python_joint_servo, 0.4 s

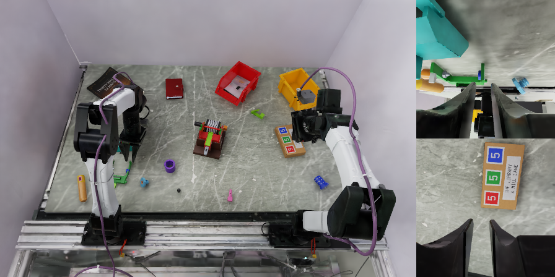R joints -5 75 61 -44 -11 -17, 306 -307 151, 55 16 -82, 27 -96 0, 24. L joints -6 122 87 -78 -3 2, 270 284 38, -37 7 -93, -15 -99 -2, 22. Camera -200 28 953, 52 -3 -85, 0 -100 3
right.servo_j([-0.080, 1.303, 1.073, -0.767, -0.199, -0.299])
right.gripper.move(0.024)
left.servo_j([-0.105, 2.126, 1.525, -1.353, -0.049, 0.029])
left.gripper.move(0.022)

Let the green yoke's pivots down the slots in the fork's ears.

left.servo_j([-0.095, 2.112, 1.445, -1.262, -0.046, 0.036])
